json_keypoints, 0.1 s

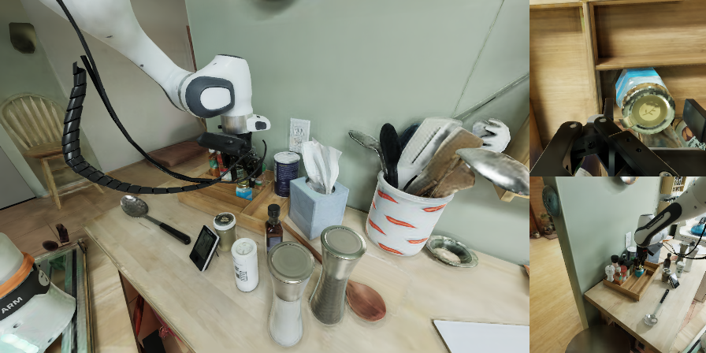R 535 -12 86, 0 0 -100, -28 96 0, 68. Camera 243 -482 424, 54 67 -51, 77 -64 -3
{"arm": {"points": [535.0, -11.8, 205.7, 547.6, -54.2, 85.8, 522.6, 30.2, 85.6]}}

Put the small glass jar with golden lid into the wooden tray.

{"arm": {"points": [533.5, -12.4, 251.3, 547.7, -60.0, 131.4, 519.8, 34.7, 131.1]}}
